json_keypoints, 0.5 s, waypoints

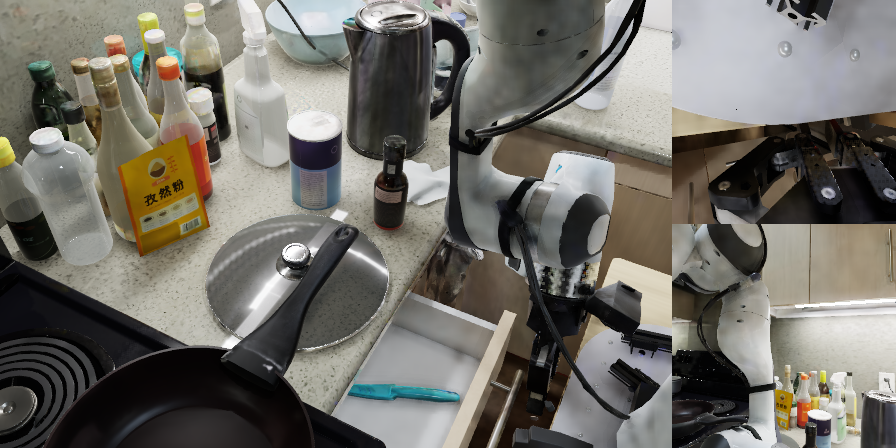R 160 -68 -95, -16 45 -88, -1 89 46, 22. Camera 166 477 669, 37 -64 -68, -86 -50 0
{"arm": {"points": [179.0, -121.5, 10.0, 159.7, -86.3, -105.1, 159.4, -48.8, -85.9]}}

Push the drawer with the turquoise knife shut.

{"arm": {"points": [179.0, -120.4, 12.9, 159.8, -85.9, -102.4, 159.6, -48.3, -83.4]}}
